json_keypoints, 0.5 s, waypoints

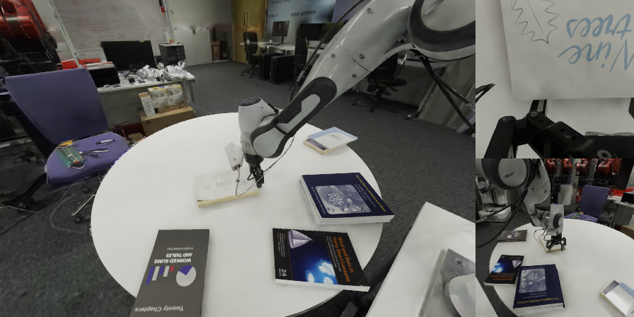R 640 45 11, -3 -7 -100, 89 -45 0, 87. Camera 228 464 562, 63 -50 -60, -64 -77 -3
{"arm": {"points": [644.3, 53.7, 130.9, 592.5, 69.2, 11.1, 688.4, 21.2, 11.5]}}

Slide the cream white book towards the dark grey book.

{"arm": {"points": [641.7, 56.2, 135.7, 589.9, 71.9, 16.0, 685.9, 24.2, 16.2]}}
